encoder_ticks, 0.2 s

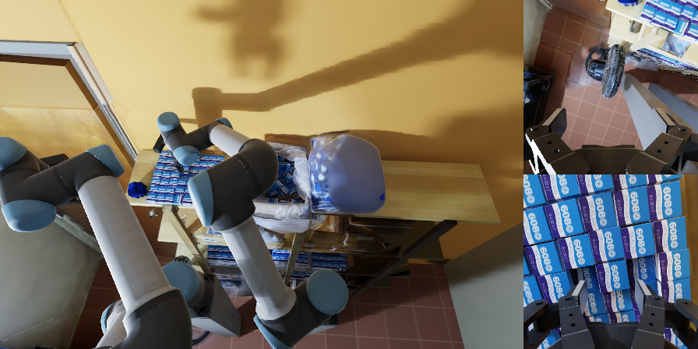R joints -144 -45 78 -125 -89 -43, 513 331 50, 0 3 -100, 98 -20 0, 48. L joints -143 -117 116 -90 -91 18, 163 498 355, 2 0 -100, 33 -95 0, 85. Camera -151 -36 1126, 51 3 -86, 5 -100 0
407,1540,2940,628,1035,1561,48,418,714,3366,1025,1018,2252,85

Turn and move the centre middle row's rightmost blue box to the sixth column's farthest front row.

414,1563,2903,653,1023,1464,48,418,714,3366,1025,1018,2252,85
